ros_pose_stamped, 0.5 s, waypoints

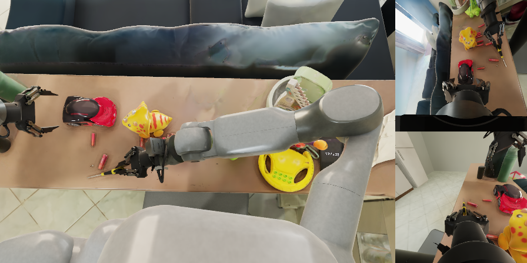R 208 243 25, -26 75 -60, 95 31 -2, 14. L 343 416 135, 40 -30 -86, -91 -8 -40, 89. Camera 115 -18 892, 28 3 -96, 13 -99 0
right_pose: {position: {x: 0.2081, y: 0.2434, z: 0.0249}, orientation: {x: -0.528, y: -0.723, z: -0.254, w: 0.367}}
right_gripper: {position: 0.0143}
left_pose: {position: {x: 0.3431, y: 0.4164, z: 0.1347}, orientation: {x: -0.688, y: 0.677, z: -0.259, w: 0.034}}
left_gripper: {position: 0.0890}

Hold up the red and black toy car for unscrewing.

right_pose: {position: {x: 0.2081, y: 0.2403, z: 0.0189}, orientation: {x: -0.529, y: -0.723, z: -0.252, w: 0.366}}
right_gripper: {position: 0.0000}
left_pose: {position: {x: 0.3393, y: 0.4247, z: 0.1476}, orientation: {x: -0.688, y: 0.676, z: -0.261, w: 0.035}}
left_gripper: {position: 0.0894}
